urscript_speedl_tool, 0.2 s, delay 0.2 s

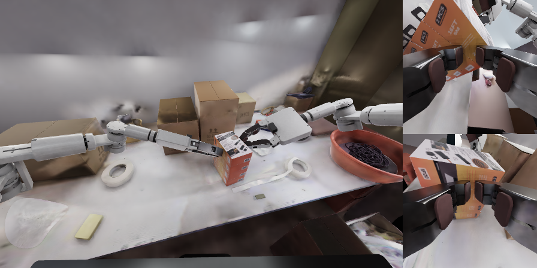R 188 460 502, -90 43 -7, -17 -21 96, 24. L 73 456 436, 94 34 -2, 25 -73 -63, 37. Base. Camera 638, -1 62 79, 100 2 0

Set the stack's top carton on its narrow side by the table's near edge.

speedl(in_tool([0.000, 0.003, -0.017, 0.01, 0.01, 0.00]), a=5) # right
rq_move(194) # right
speedl(in_tool([-0.011, 0.003, -0.015, 0.00, 0.00, 0.00]), a=5) # left
rq_move(165) # left
set_base([0.000, 0.000, 0.00])
